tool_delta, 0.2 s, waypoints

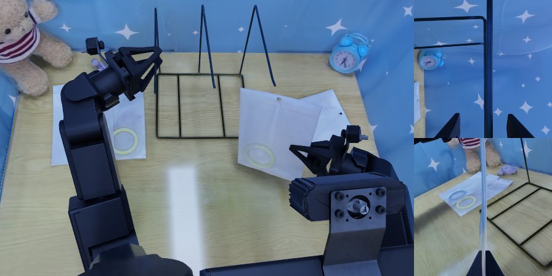R 251 626 264, -90 16 41, 44 26 86, 1. L -55 536 418, 78 -4 62, 1 -100 -8, 33. Camera 810, 8 91 41, 100 -9 0

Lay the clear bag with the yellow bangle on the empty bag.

R480508487495498518499 L500502491500500500509
